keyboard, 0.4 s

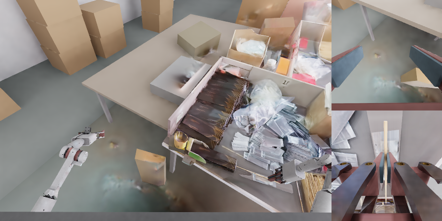R 598 918 301, -17 98 8, -40 0 -91, 4. L -412 796 533, -3 66 75, 100 0 3, 78. Base. Camera 955, 0 75 66, 100 0 0

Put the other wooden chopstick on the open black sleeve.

R> a6 w3 x4
